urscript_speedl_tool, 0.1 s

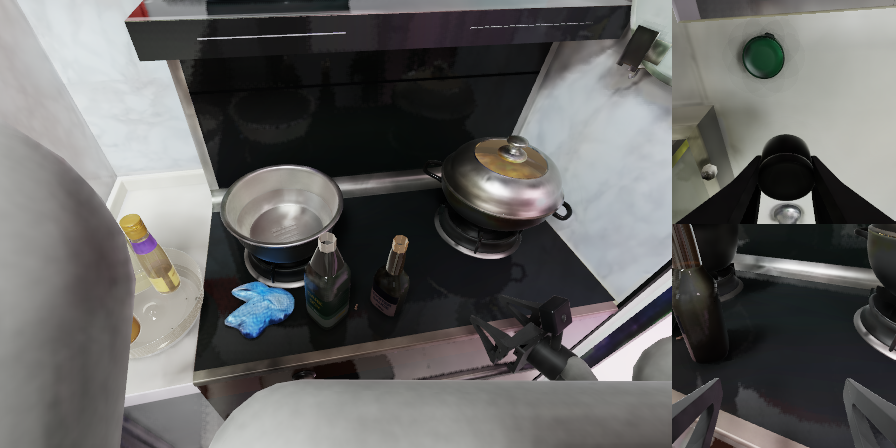R 291 540 308, -53 17 83, 85 0 53, 77. L -477 537 82, 1 100 -1, 11 -1 -99, 30. Base. Camera 637, 1 72 70, 100 -2 0

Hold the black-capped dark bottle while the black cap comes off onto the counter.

speedl(in_tool([-0.003, 0.003, -0.002, 0.00, 0.00, 0.00]), a=5) # right
rq_move(35) # right
speedl(in_tool([0.049, 0.008, 0.211, -0.04, 0.12, 0.05]), a=5) # left
rq_move(255) # left
set_base([0.000, 0.000, 0.00])
